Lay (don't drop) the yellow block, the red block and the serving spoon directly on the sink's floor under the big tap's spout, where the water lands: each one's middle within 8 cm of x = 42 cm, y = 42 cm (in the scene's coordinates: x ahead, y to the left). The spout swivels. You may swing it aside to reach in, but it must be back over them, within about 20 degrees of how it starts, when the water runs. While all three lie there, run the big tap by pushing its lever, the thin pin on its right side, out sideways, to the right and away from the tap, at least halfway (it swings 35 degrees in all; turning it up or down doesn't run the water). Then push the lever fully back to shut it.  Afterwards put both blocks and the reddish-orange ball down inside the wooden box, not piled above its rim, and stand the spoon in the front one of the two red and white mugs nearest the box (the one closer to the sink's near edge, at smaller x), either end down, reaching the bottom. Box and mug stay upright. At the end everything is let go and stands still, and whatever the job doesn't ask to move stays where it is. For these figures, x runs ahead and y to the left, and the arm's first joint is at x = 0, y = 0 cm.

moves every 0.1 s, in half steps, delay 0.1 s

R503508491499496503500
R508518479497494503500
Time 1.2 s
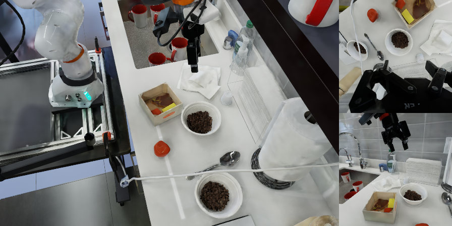C557 R524673405515596475516522596088e402572432

R517536456496486508489
R527552434493480511489
R540574405492472513479
R550590384489468516488
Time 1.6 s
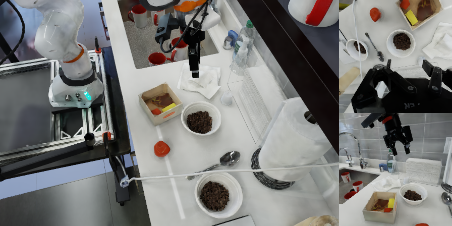C557 R525679399513596474508525597076e408571430

R560602369487464519476
R567608360486460521485
R570612357484458522474
R574614355484458522482
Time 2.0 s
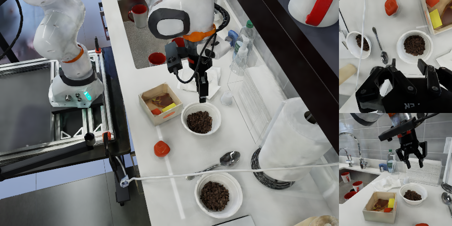C557 R530694381508595471488530595049e426573426

R570614361485462520481
R567614366487464519490
R558612377490472514488
R549612387490478509495
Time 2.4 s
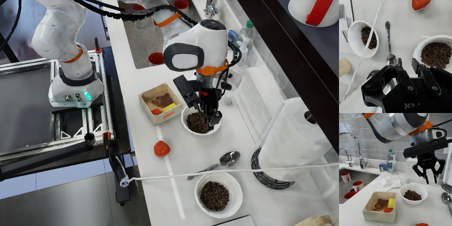C557 R536710364504594467469532589030e446579420

R540600405493484504500
R530590418494490502500
R526566439496492501500
R524544452496494499500
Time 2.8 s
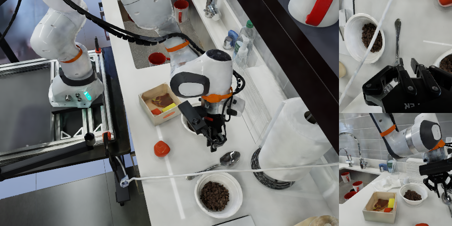C557 R538724353503594466464533587026e458586415

R523522467497494499500
R519508475497496497500
R516500480
R515500482
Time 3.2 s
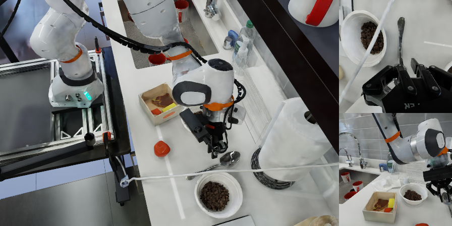C557 R539727351503594465464533587026e461589413

R513500483
R511500484
R510502484
R506502487
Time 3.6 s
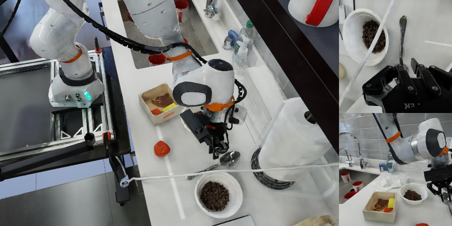C557 R541727350504594465463534587026e462590413

R504502492
hold
hold
hold
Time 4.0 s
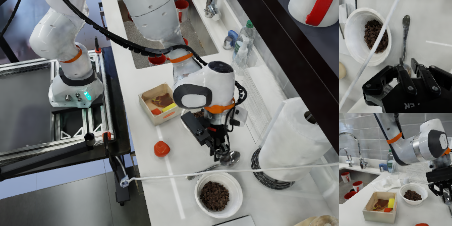C557 R541727349504593464463535586026e463591412

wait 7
R504512501
R511524496
R514538491
R515550487
R513552483
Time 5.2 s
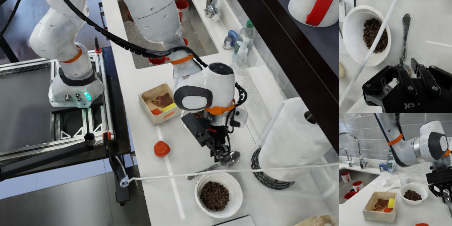C557 R542731348504593465462534586026e464592411

R510548480
R509536482
R508524485
R506516487
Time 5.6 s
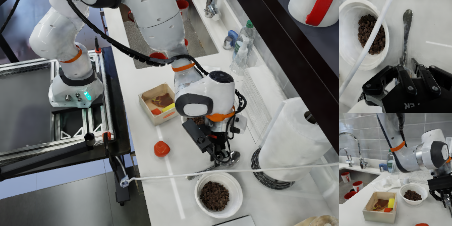C557 R542736347504594465462534586026e468596410

R505512490
R506508492
R504506492
R504504494
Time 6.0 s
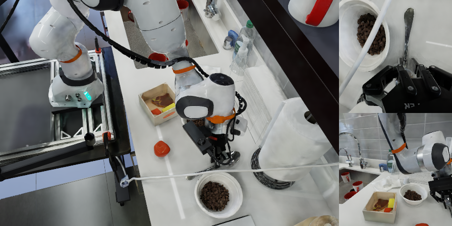C557 R543737346504593465462534586026e469597409

R503504495
R503504495
R503504495
R501504497
hold
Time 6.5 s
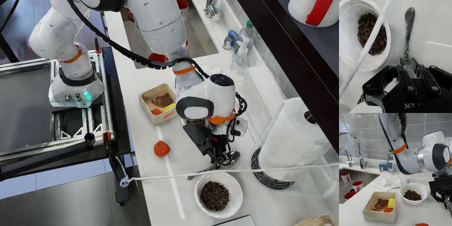C557 R543738345504593465462534586026e469597409

hold
hold
R500500500500502500474
R500500500500500500474
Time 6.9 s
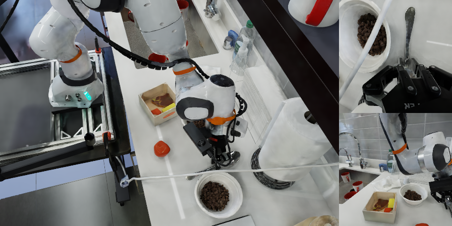C557 R543738345504593465463534586023e469598409

R500500500501500502477
R500500500501500502486
R500500500501500502493
R499500503501500502493
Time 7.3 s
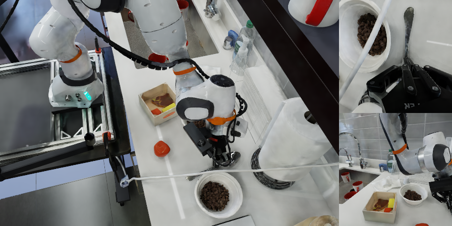C557 R544738345504593464463535586007e469598409

R499500503501500502493
hold
hold
hold
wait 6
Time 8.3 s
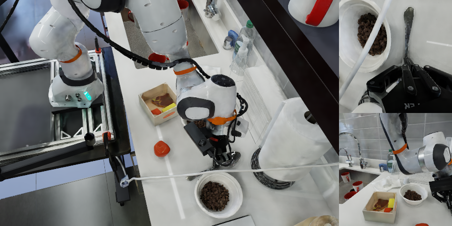C557 R544738345504593464463534586007e469598409

hold
R495482510
R494464521501500504493
R489428537508500506493
R483394552514502504493
R475358570522500501493
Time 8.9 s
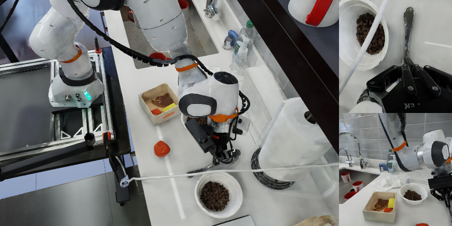C557 R544733349501595467463530588007e465594410

R460338583527500499493
R442352612528494501493
R431374635526490502493
R422420659522486501493
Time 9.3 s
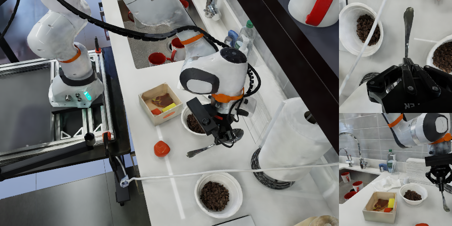C557 R542713363500598481462517591007e453584415

R420456672518482503493
R418482673513480502493
R418494673509480503493
R422496671509480501493
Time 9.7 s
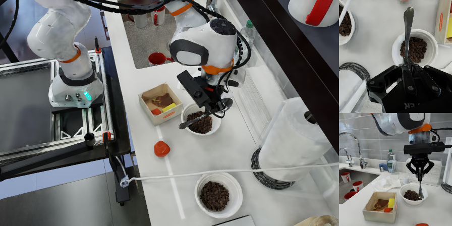C557 R533709390499600491453508588007e441577422

R423494669509480501493
R426492666508480499493
R428494663508480497493
R429496661507480496493
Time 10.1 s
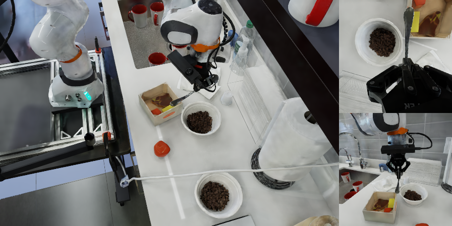C557 R525710417497600496443501582007e433574429

R430500658507480496493
R433506655506480494493
R437510654505482490493
R438516651504482488493
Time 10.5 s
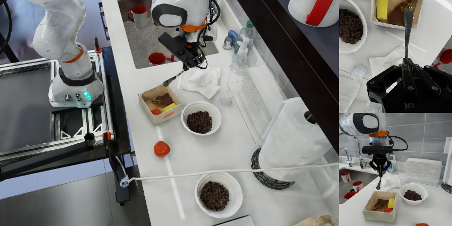C557 R516712444495600501433496574007e427572435

R440520650504484486493
R442524648504486486493
R443526647505486484493
R446530649505488484493
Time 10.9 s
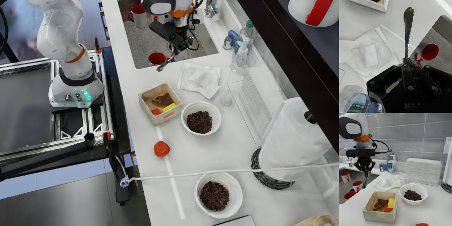C557 R507715470498600504425496566007e425572439

R448536648505488484493
R449542652505488484493
R450548654505486484493
R452550655505486484493
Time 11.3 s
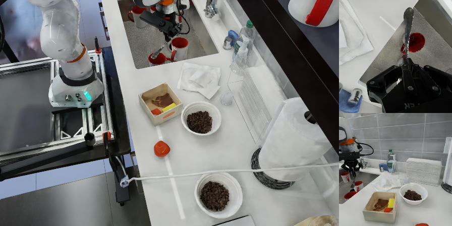C557 R498720494505600505419501558007e428573444

R454552659506486485493
R457552664509486489493
R459554668510486491493
R466564659510490492493
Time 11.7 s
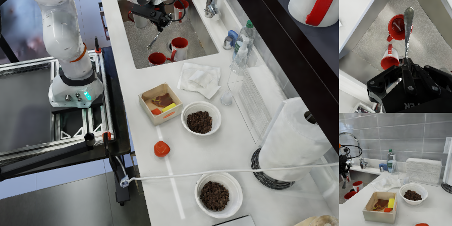C557 R489726517511599507414506550007e437577451

R472576650508492493493
R481590633508494497493
R488602618506496500493
R497600598
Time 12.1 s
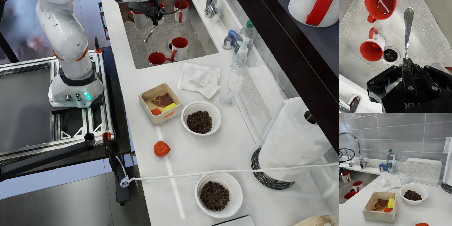C557 R483735537513599509411507546007e447585462

R502596583
R506574563
R506554549506502498493
R506530532506502498493
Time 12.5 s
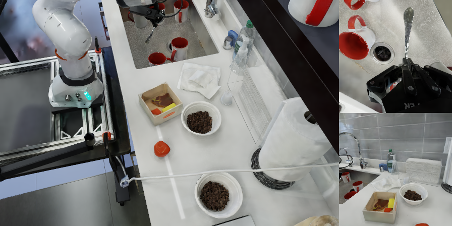C557 R483747546511599509411506546007e453594473

R506514519505500496493
R506506513505500496493
R504502507505500496493
R502502506505500496493
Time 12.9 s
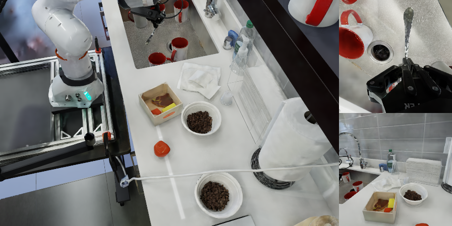C557 R484749548511599510411506546007e454597475

R501502504505500496493
R499502504
hold
hold
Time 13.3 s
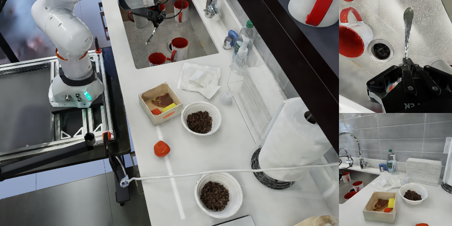C557 R484749549513599511412506546007e454597476

hold
hold
hold
hold
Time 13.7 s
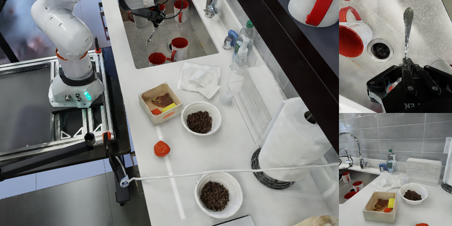C557 R484749549513598512412506546007e454598477

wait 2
R499520503
R501540510499500503493
R502568520495500504493
R508590531495500504493
R513600538492500503493
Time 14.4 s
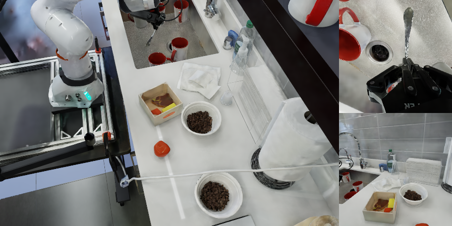C557 R483755549512599510411506546007e455602480

R513604540489500499493
R515598539485500501493
R518592536482502502493
R521580531478502516493
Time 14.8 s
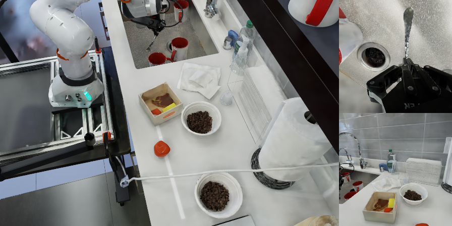C557 R484769553511599505411507545007e459613486

R518572528478502528493
R514554525484502528493
R515542518492500521493
R508528512496500514493
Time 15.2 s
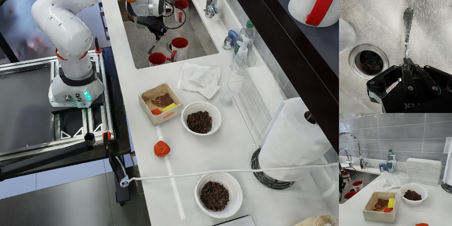C557 R486778555502600497411503546007e465623487

R497516509497498509493
R492506509497498509493
R492500509496498508493
R494498506496500508493
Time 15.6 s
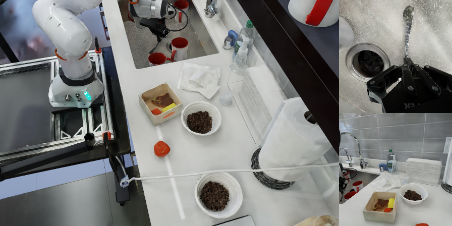C557 R487780556501600497411502546007e467626487

R496498506496500508493
R497498505498500507493
hold
hold
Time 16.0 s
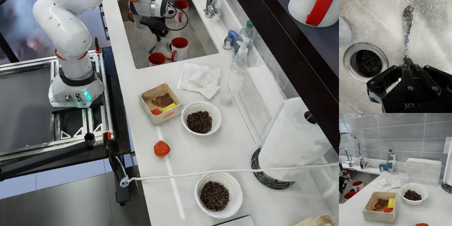C557 R486780556498600496411500546007e468626486

hold
hold
hold
hold
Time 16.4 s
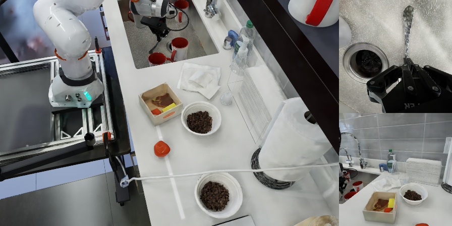C557 R486780556497600496411499546007e469627486

R500498500499500498514
R500500500499500498511
R500500500499500498510
hold
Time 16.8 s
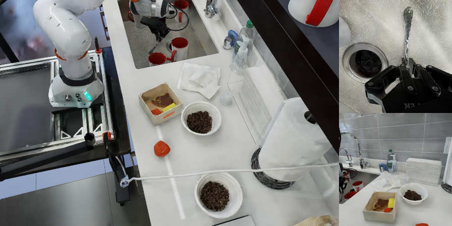C557 R486780556497600496411499546018e468627486

hold
hold
hold
hold
hold
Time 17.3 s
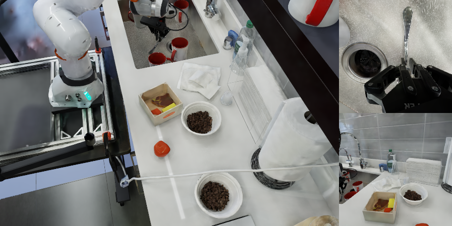C557 R485780557497600496411499546017e468627486

R503500497
R503498497
hold
hold
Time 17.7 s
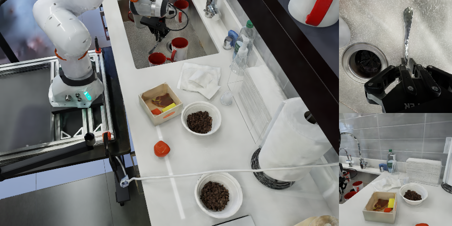C557 R486780556497600495411500546017e468627486

hold
hold
hold
hold
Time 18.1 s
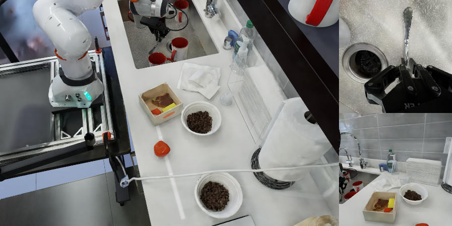C557 R486780556497600495411500546017e467626487

hold
R499478498508498491500
R496458495513498483500
R488424483518498479500
R480396466520498479500
R476366447518500485500
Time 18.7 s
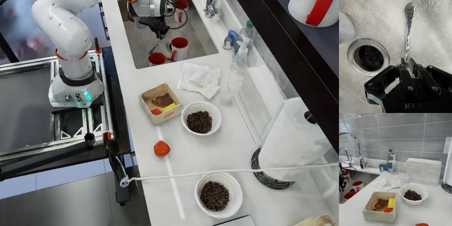C557 R487774557507600503411505546017e463619486

R474346433516500491500
R475338411512500492500
R477336394508500493500
R481344372504500494500
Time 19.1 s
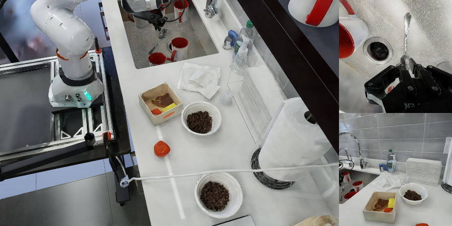C557 R486752550514599510412507547017e454600478

R483352358501500496500
R486374342497500499505
R490392329494502502505
R493416313492504507508
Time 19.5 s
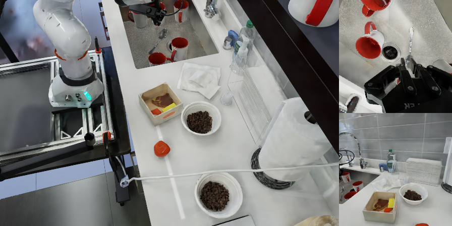C557 R486732533516598511414508550023e444584461

R497434305488506508500
R500444302486506509509
R502450303486506509505
R504450307485504507508
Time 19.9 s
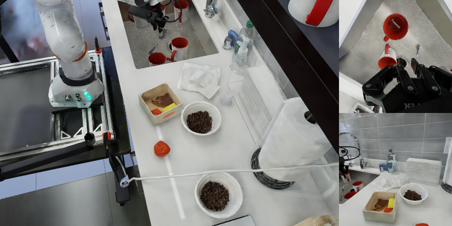C557 R488724506510599506417505556031e430575447

R504450309487504506505
R505452311489506506507
R505454311489506504500
R503458312491508503500
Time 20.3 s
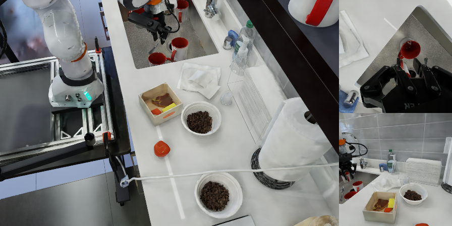C557 R491717479507600500420506560039e415572439

R502460314491508503500
R502462314492508501500
R503464312491506499500
R501466312491506497500
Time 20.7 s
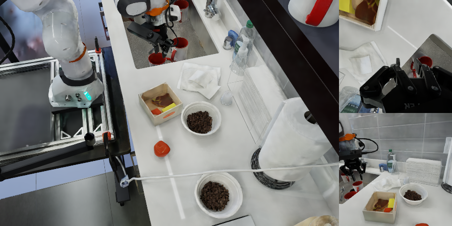C557 R493712453506600496425507565039e403572433

R501468312490506495500
R500472315488506496500
R498476315489506497500
R493508334491506499500
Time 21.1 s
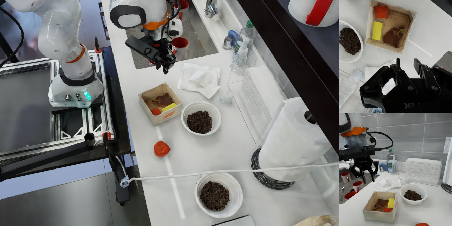C557 R495707426510599492429513570039e396573432

R493536351493504498500
R493564391
R496586423
R497582453498494501500
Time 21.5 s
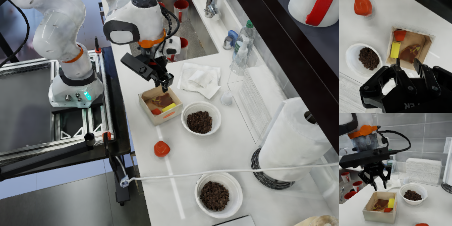C557 R494711408512599489433516573039e400572432

R499570466499492503500
R500548475499492503500
R502530480499494503500
R504516482498494501500
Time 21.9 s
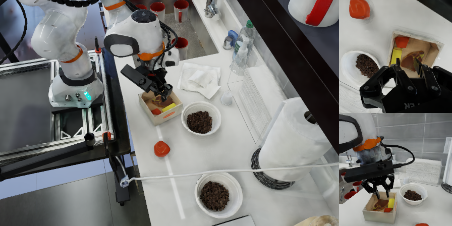C557 R493719406511599489433515572039e409571430

R506510481498494501500
R506508481498494501500
R506508481498494501500
R505508484
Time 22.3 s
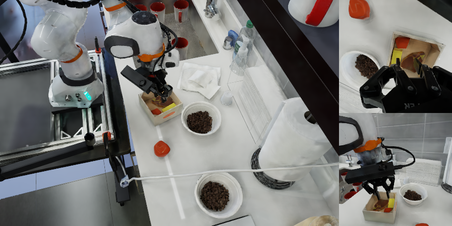C557 R493719405511599489432515572039e411571430

R503508491
R503506497
hold
hold
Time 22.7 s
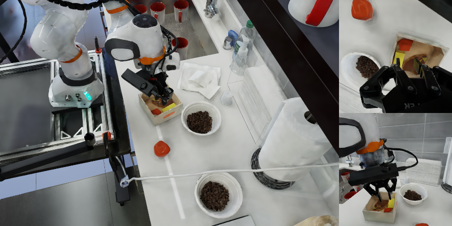C557 R494720404511599489431515570039e413571430

hold
hold
hold
hold
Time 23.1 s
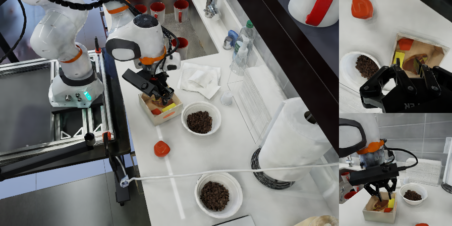C557 R494720404510599489430515570039e415571429

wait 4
R499512498
R503526495499504498500
R501540496
R499550496
R497552499
